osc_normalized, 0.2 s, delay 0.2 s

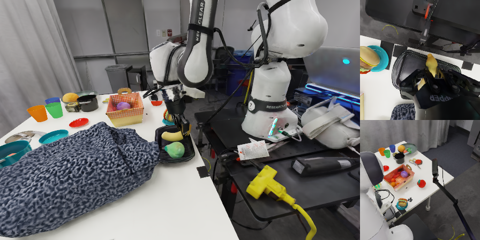R 302 -67 51, -19 1 -98, -23 97 6, 26. Camera 412 474 418, -16 -86 -48, -98 20 -3

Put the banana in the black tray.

[-0.004, 0.000, -0.035, 0.000, 0.000, 0.000, 1.00]
